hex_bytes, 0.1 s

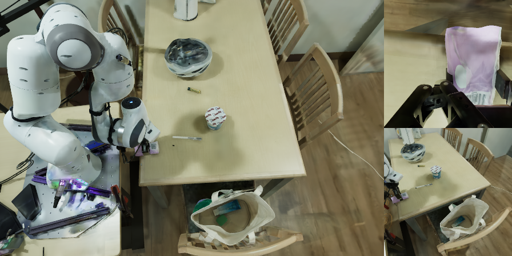R -209 1097 448, 2 99 -10, -15 10 98, 54. Camera 1111, 0 89 45, 100 0 0

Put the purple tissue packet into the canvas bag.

7F97E2757800800800D8B
